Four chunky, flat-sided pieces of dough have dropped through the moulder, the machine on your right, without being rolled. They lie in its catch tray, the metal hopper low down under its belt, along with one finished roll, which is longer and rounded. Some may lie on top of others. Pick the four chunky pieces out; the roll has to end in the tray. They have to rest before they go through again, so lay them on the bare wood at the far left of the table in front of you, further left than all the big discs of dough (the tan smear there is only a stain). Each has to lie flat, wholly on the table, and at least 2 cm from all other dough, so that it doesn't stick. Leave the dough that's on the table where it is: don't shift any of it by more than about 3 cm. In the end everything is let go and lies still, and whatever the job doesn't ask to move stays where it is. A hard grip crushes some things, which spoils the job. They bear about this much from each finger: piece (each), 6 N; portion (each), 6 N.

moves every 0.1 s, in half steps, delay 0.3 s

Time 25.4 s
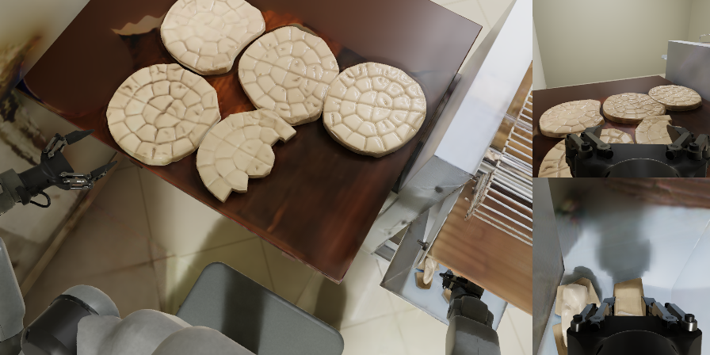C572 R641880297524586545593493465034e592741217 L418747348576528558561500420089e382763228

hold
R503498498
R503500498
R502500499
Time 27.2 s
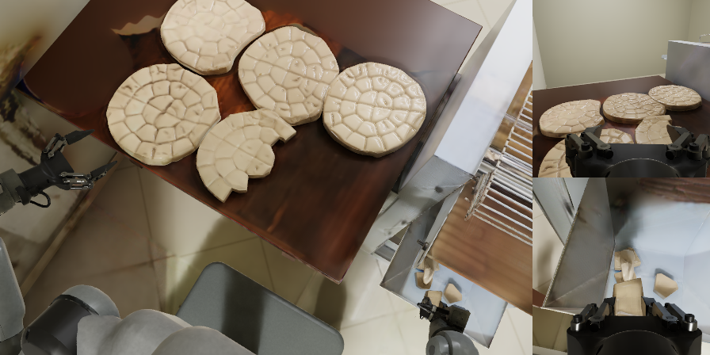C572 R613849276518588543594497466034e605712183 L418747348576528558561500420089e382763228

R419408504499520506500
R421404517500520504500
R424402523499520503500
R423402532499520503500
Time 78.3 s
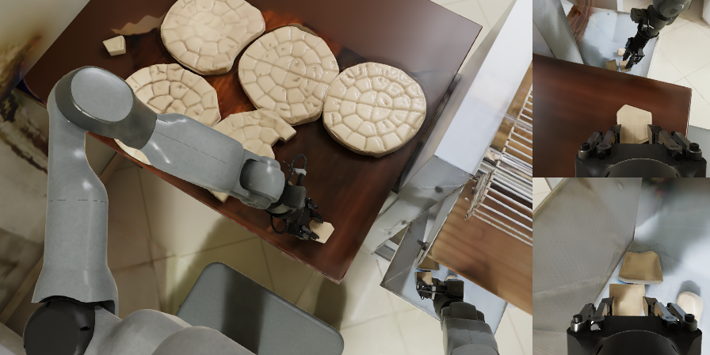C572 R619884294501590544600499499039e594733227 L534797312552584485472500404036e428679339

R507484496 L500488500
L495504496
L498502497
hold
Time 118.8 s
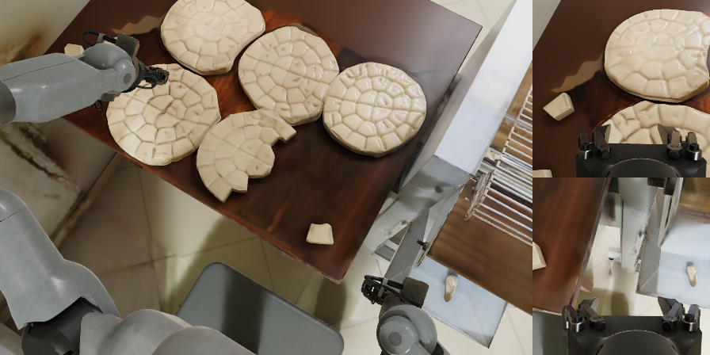C572 R569792279513593535595499468082e607692181 L437779410512584553591511461066e390654320

L718540277489576498500e599506529
L727546202490594495500e624516530
L674530253487570494500e594512521
L603524272484558494500e575518514
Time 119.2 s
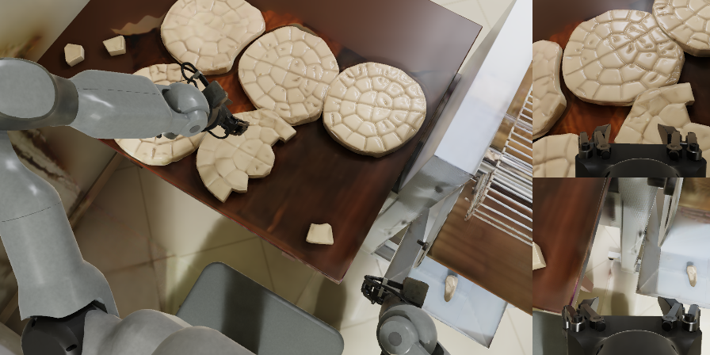C572 R569792279513593535595499468082e607692181 L488784380535585540557514419066e410652327

L589514269486560493500e576522511
L570510284484550494500e568520509
L524502411493518497500e525510503
L505498482
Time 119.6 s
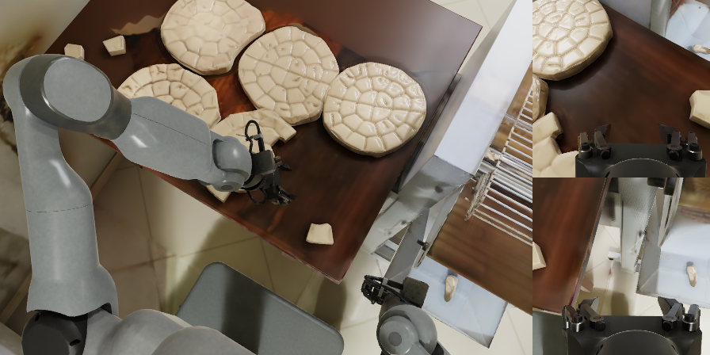C572 R569792279513593535595499468082e607692181 L520789331552585510511505401066e428654331

L504498500
hold
hold
hold
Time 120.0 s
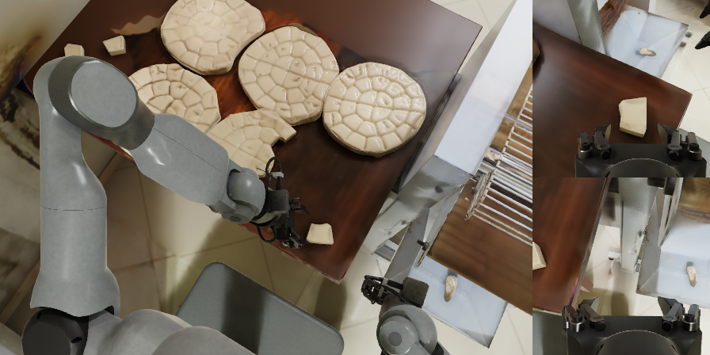C572 R569792279513593535595499468082e607692181 L526790312554584498496500400066e436656332

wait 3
L513516501499502503495
L523534502500502507495
L525538503502502506500
L524534501500502504500
L520530501
L517526501
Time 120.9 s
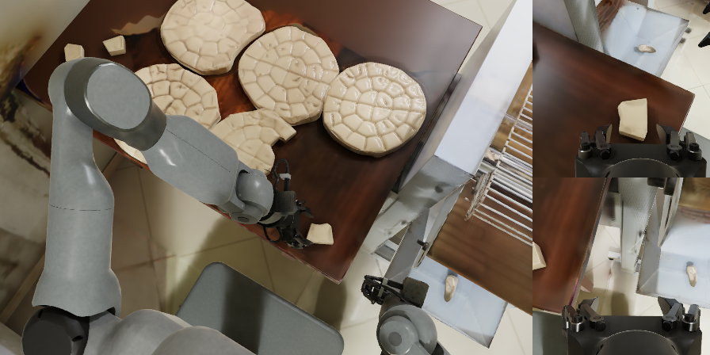C572 R569792279513593535595499468082e607692181 L529794312551586497495500400063e440659332

L516524502e505534511
L517522501e501538513
L510514501500498500495
L503504501502498499495
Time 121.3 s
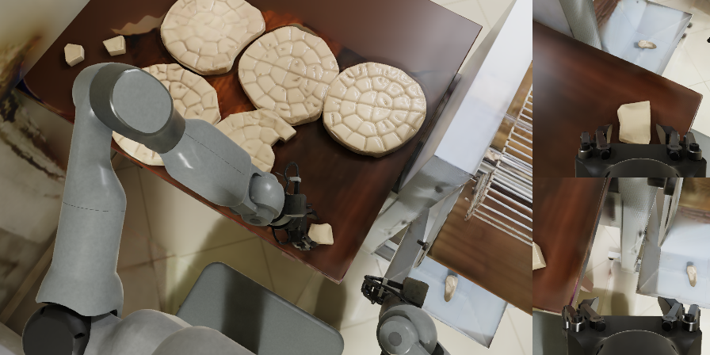C572 R569792279513593535595499468082e607692181 L532800312550587497494500400063e446663333

L500500500500500500495
L501500497499502498495
L500500500500500500495
L500500500500500500495
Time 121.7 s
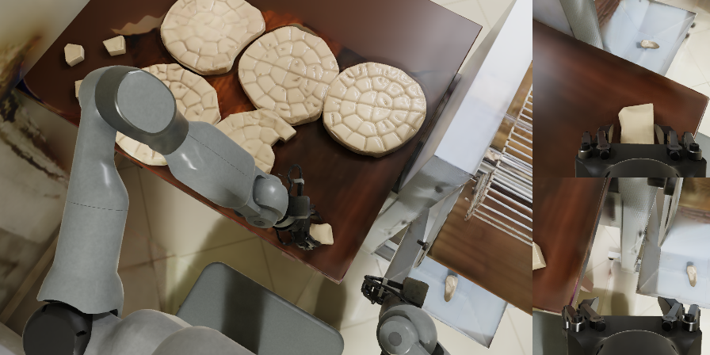C572 R569792279513593535595499468082e607692181 L534803312550587498495501400059e446668335

L500500500500500500495
L500498500500500500495
L500500500500500500495
L500500500500500500495
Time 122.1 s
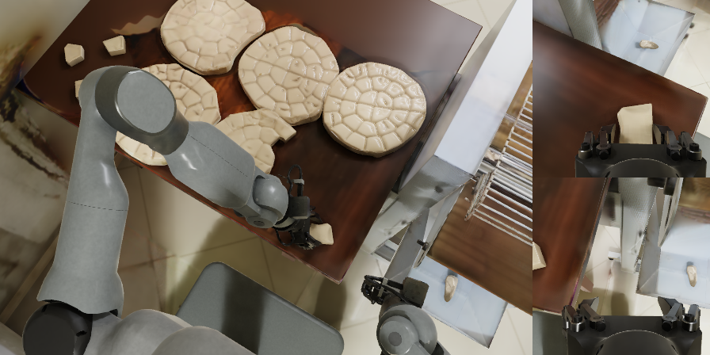C572 R569792279513593535595499468082e607692181 L534803312550587498495500400053e446668335

L500500500500500500495
L500500500500500500495
L500500500500500500495
L500500500500500500495
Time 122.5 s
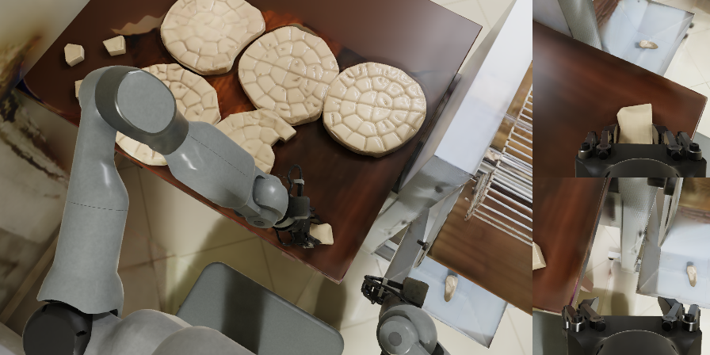C572 R569792279513593535595499468082e607692181 L534803312550587498495500400047e446668335

L500500500500500500495
L500500500500500500495
L500500500500500500495
L500500500500500500495
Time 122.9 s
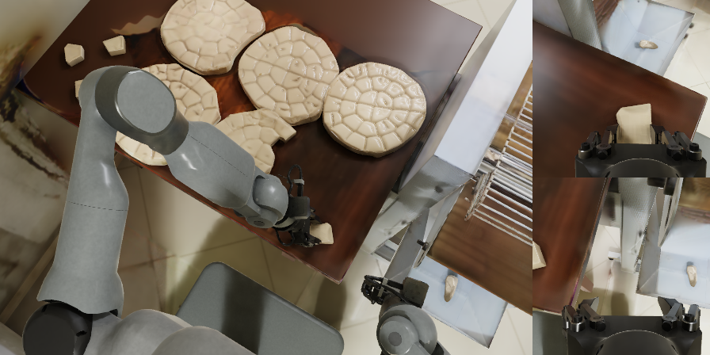C572 R569792279513593535595499468082e607692181 L534803312550587498495500400041e446668335

L500500500500500500495
hold
hold
hold
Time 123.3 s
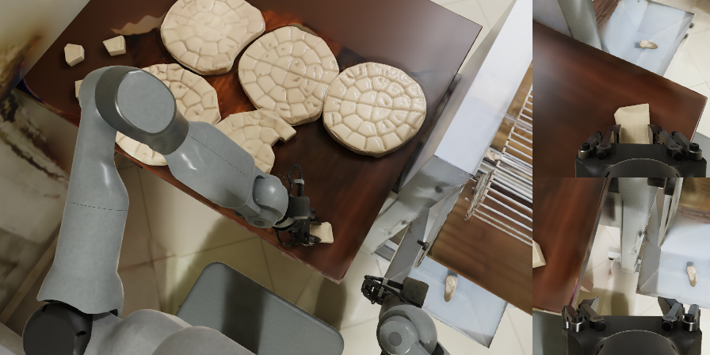C572 R569792279513593535595499468082e607692181 L534803312550587498495500400036e446668335

hold
L500484500
L500470500
L503458501
L502456499
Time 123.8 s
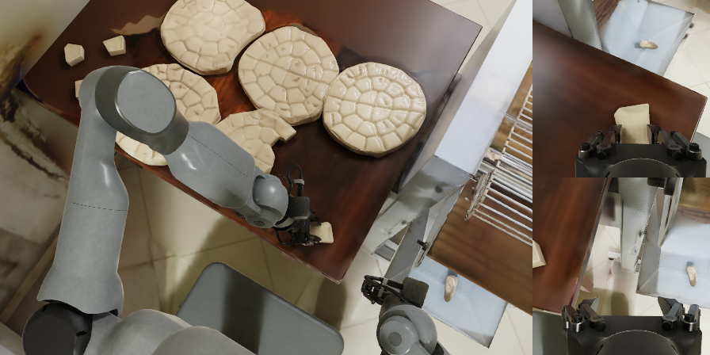C572 R569792279513593535595499468082e607692181 L534802312550587498495500400034e446667335

L502450499e469474496
L502444499e467472493
L503464498
L503486498
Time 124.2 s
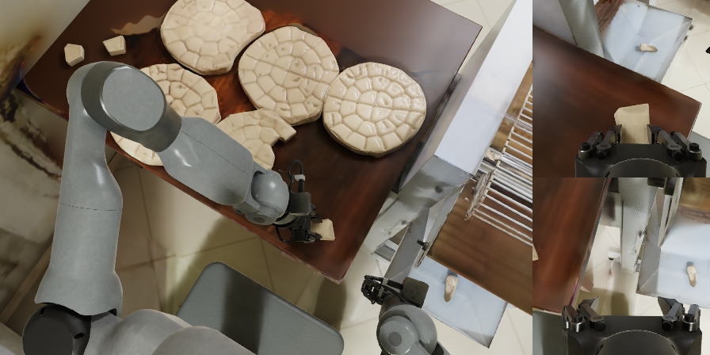C572 R569792279513593535595499468082e607692181 L534795312550587498495500400034e443662333

hold
hold
hold
L490500533501492502500e487498501
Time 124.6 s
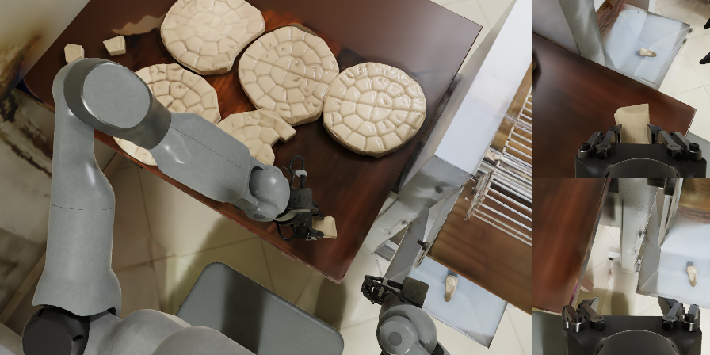C572 R569792279513593535595499468082e607692181 L534789312550587498495501400034e439659333

L462500629505468504500e458490501
L411494757512438507500e420482497
L428494698512454504500e440486496
L375484742512438504500e422486490
L270472816509406503500e384488482
L307474759512428504500e405492485
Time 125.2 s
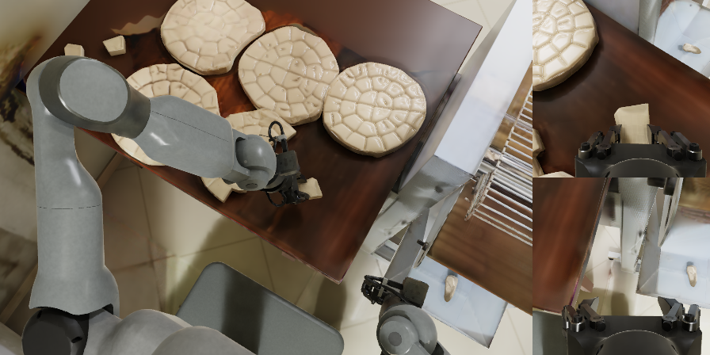C572 R569792279513593535595499468082e607692181 L526789335547588510516503401034e432658333

L252470728510424501500e402500477
L338478633503450498500e437500483
L197474687507420500500e397512469
L315482600502450496500e439506480
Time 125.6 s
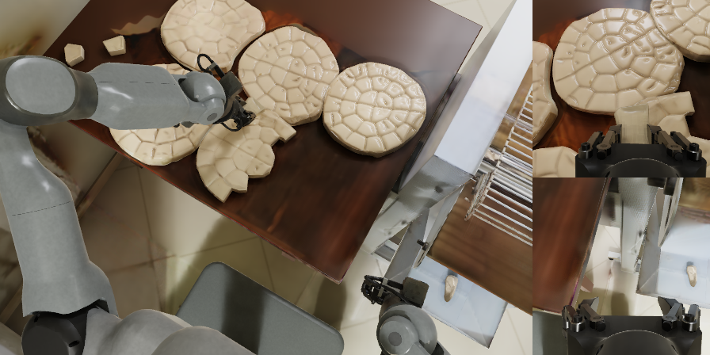C572 R569792279513593535595499468082e607692181 L488785389531587537565510424034e411656330

L182486623506422498500e404522464
L125498579501408490500e389534453
L193502559503430498500e414530462
L239518504500442496500e432532465
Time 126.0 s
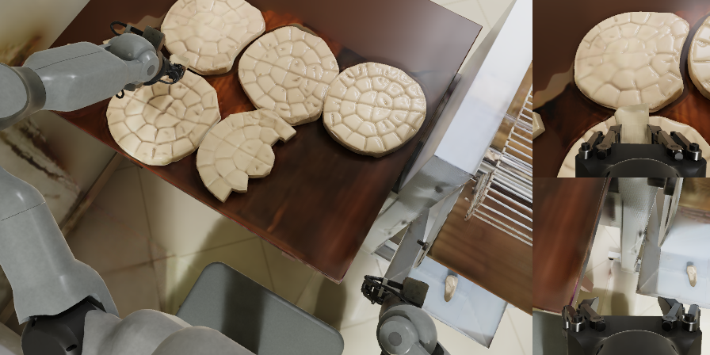C572 R569792279513593535595499468082e607692181 L441781416513586549592509461034e395658325

L245516483501438487500e429536460
L285524479501454497500e446534471
L359524469499468498500e465526479
L410504486502476496500e478516484
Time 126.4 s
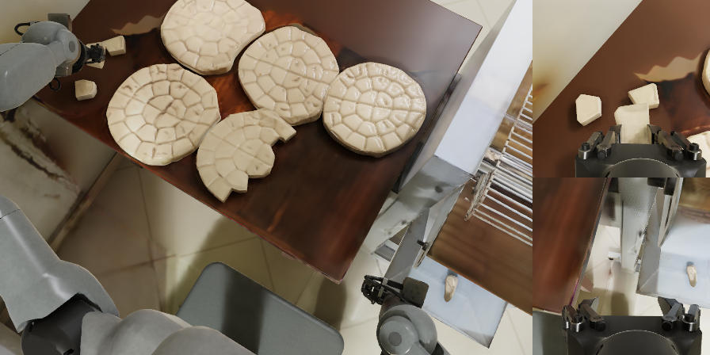C572 R569792279513593535595499468082e607692181 L383783423493586550599502510034e379663318

L427510483498484501500e484514489
L482502495
L501492509
L499494506
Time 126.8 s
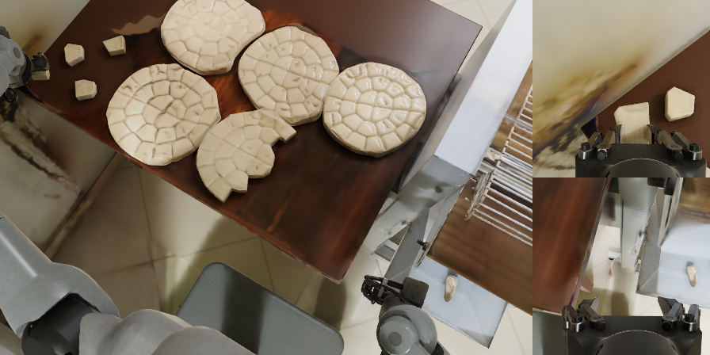C572 R569792279513593535595499468082e607692181 L353789417484587546595501533034e370669313

L498494504
L498496504
L498496504
hold
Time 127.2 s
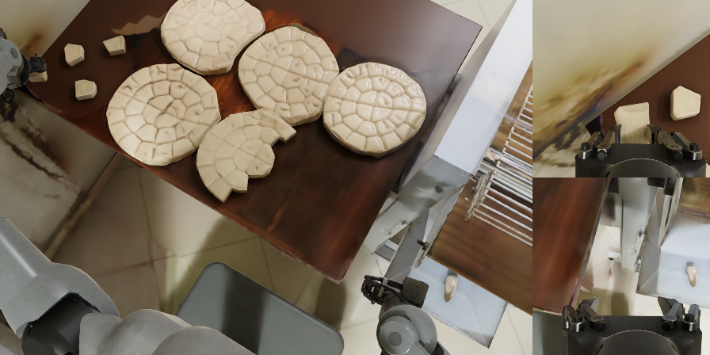C572 R569792279513593535595499468082e607692181 L353789417483587546594500533034e370670312

hold
hold
hold
L502520499
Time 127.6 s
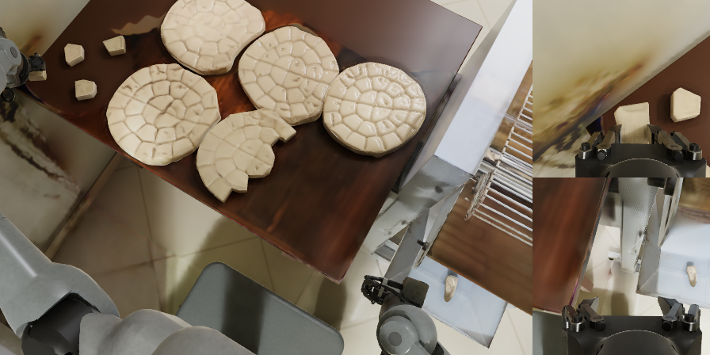C572 R569792279513593535595499468082e607692181 L352788417483587546594501533034e370670313

L501538497
L500550496
L498550497502500499500
L499538498e492530503
L498528497e492526498
L498522501
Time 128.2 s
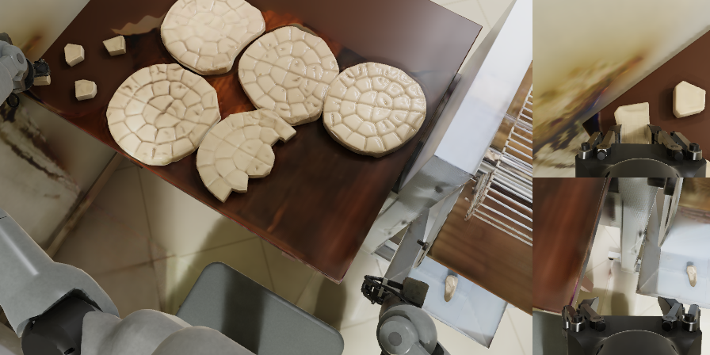C572 R569792279513593535595499468082e607692181 L353795417483587547594501533034e371673314

L499522503
L497514499500500500529
L500504500500500500529
L501498502500500500521
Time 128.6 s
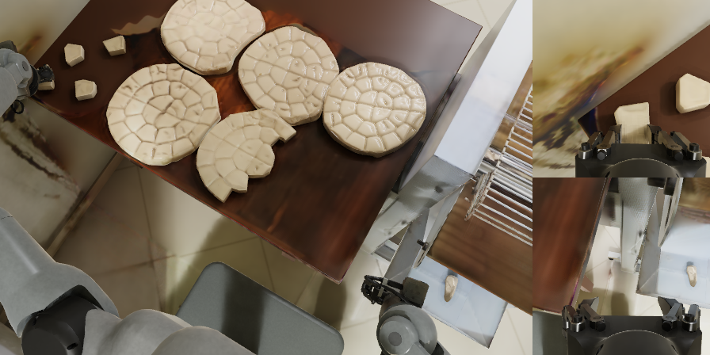C572 R569792279513593535595499468082e607692181 L353801417483587547594500533034e370678315

L501498502500500500506
hold
hold
hold
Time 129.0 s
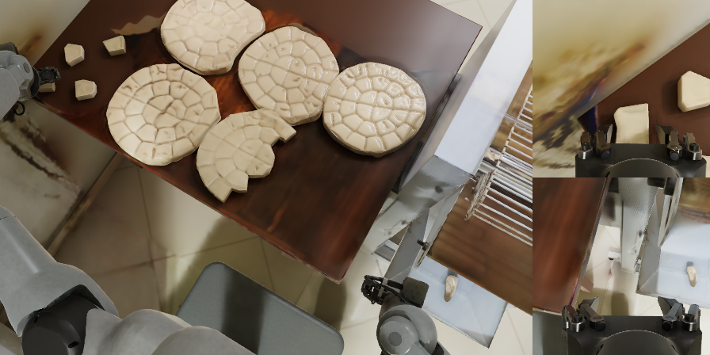C572 R569792279513593535595499468082e607692181 L352802417483587547594500533062e371678316

L500478500
L500454500
L501430502502500499507e473472465
L501424497500500500507e476466463
L503430498502500499505
L503440498
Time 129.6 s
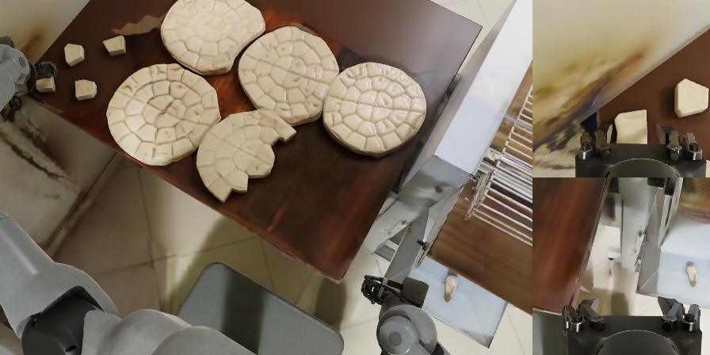C572 R569792279513593535595499468082e607692181 L352795418483587547594501533063e369675313

L501470497
L501492497e507488503
L500504496e506494506
L498502497
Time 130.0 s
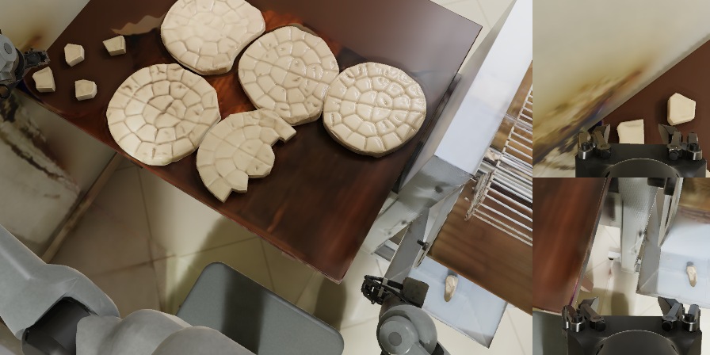C572 R569792279513593535595499468082e607692181 L352782418483586548594500533068e366669308

L499504498
hold
hold
hold
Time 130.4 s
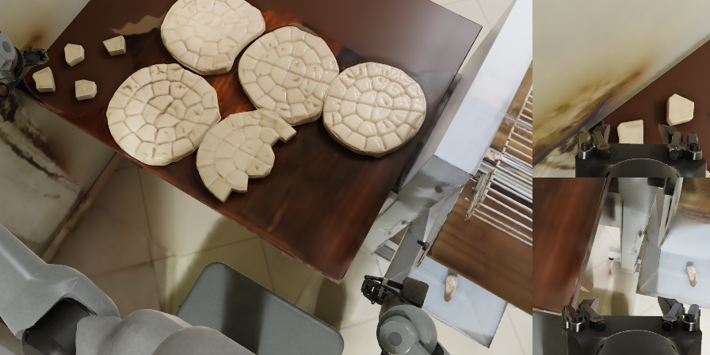C572 R569792279513593535595499468082e607692181 L352781417483586547594500533068e367668308

hold
hold
hold
hold
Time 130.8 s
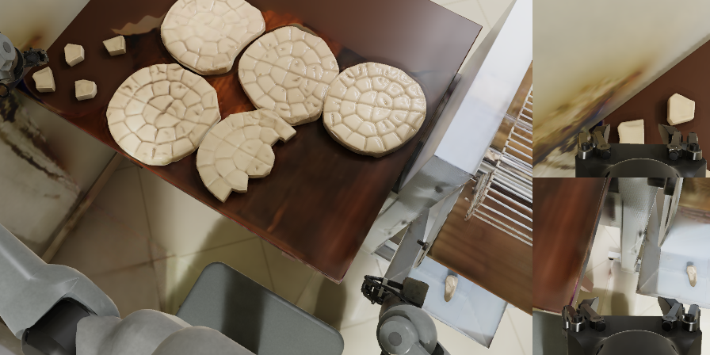C572 R569792279513593535595499468082e607692181 L352782417483586547594500533068e367668308

hold
hold
hold
hold
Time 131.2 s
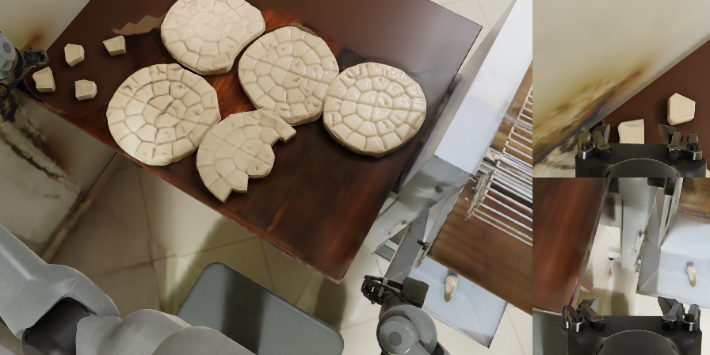C572 R569792279513593535595499468082e607692181 L352782417483587547594500533068e367668308

hold
hold
hold
hold
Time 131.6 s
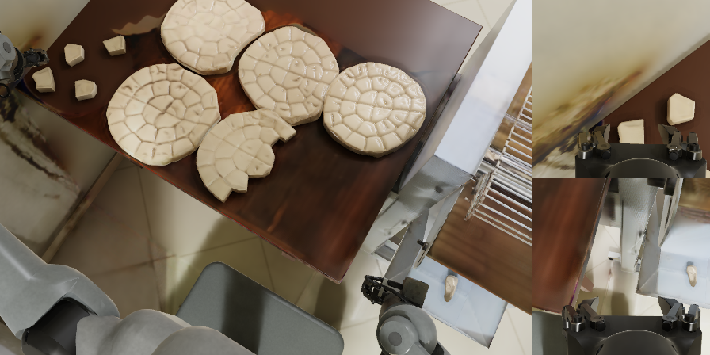C572 R569792279513593535595499468082e607692181 L352782417483587547594500533068e367668308

done
